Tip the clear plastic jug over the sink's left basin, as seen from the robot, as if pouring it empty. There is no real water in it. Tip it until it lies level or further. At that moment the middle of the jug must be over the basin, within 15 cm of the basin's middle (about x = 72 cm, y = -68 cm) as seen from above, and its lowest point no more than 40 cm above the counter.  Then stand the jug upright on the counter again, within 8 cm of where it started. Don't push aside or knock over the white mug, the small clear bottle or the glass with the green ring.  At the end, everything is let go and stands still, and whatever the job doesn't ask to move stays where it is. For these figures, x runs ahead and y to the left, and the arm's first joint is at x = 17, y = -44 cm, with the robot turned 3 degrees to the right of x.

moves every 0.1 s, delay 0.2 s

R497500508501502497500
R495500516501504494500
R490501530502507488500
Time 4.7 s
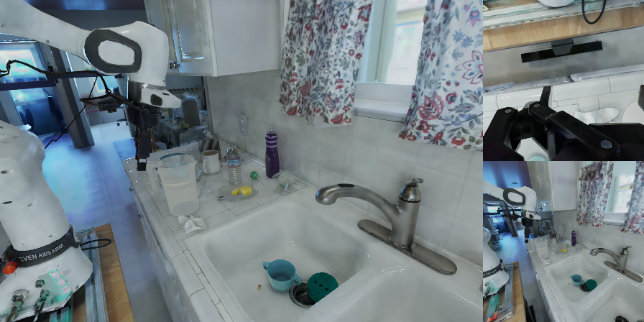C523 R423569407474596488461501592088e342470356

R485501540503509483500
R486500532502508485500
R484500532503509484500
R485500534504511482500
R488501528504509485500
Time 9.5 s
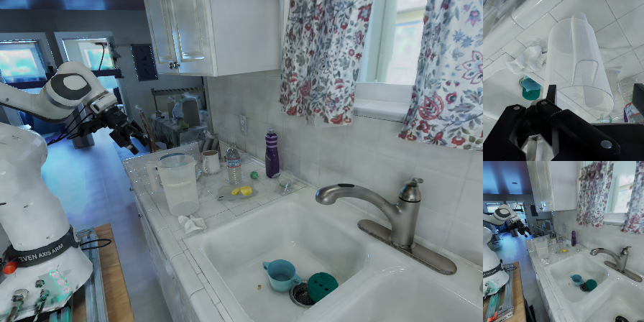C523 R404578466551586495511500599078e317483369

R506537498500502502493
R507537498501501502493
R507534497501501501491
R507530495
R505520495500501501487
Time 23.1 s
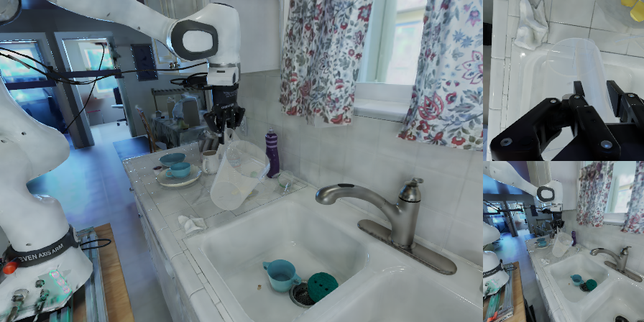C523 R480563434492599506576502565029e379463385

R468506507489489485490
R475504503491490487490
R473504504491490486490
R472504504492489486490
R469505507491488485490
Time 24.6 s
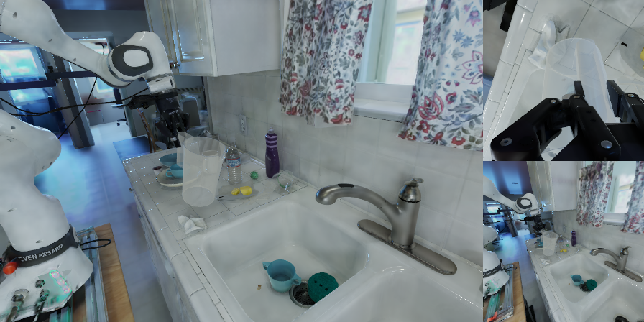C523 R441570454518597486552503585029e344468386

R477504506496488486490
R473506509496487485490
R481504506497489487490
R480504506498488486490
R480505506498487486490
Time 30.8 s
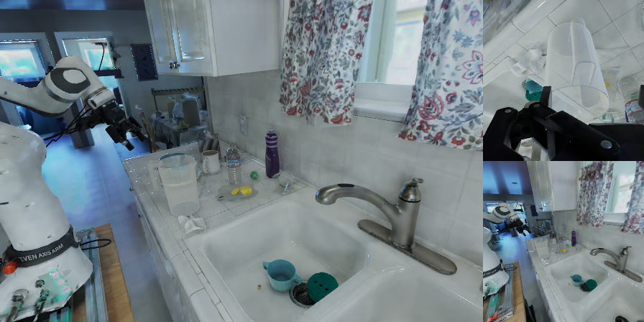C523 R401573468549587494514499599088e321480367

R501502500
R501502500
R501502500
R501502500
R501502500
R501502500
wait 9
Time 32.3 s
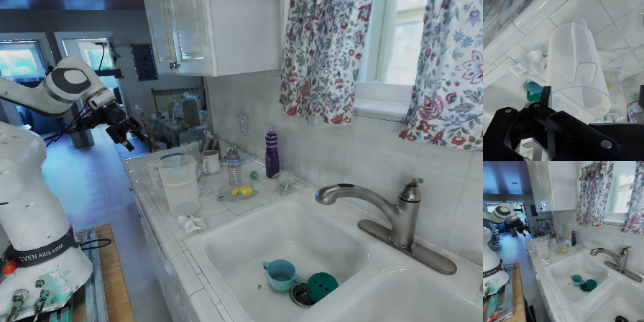C523 R402574467549587493515499599088e321480367

done
